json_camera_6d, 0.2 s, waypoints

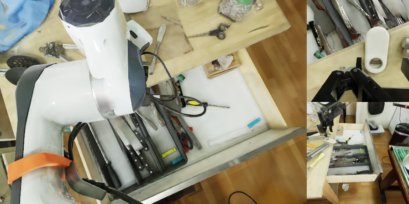R -82 -65 563, 0 16 99, -100 -1 1, 65. Camera 622, 0 -16 -99
{"arm": {"position": [-0.082, -0.065, 0.563], "rotation": [-0.013, 0.987, -0.159, -1.000, -0.012, 0.006], "gripper": 0.065}}

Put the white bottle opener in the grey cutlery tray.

{"arm": {"position": [-0.083, -0.064, 0.571], "rotation": [-0.014, 0.987, -0.158, -1.000, -0.013, 0.006], "gripper": 0.065}}
